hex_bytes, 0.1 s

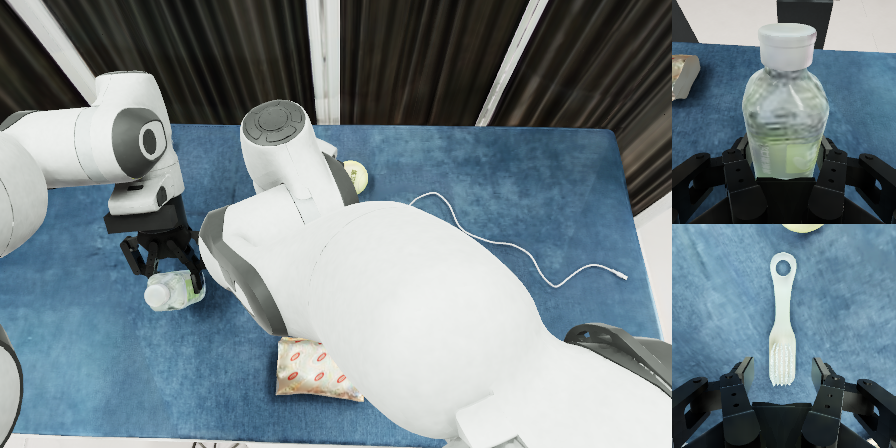R -78 767 307, 0 100 0, 89 0 -45, 52. L -275 765 222, 8 72 -69, -100 4 -7, 53. Camera 843, -2 92 39, 100 2 0

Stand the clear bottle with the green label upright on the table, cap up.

80080080080080080063E84584F8458168EE80FD96
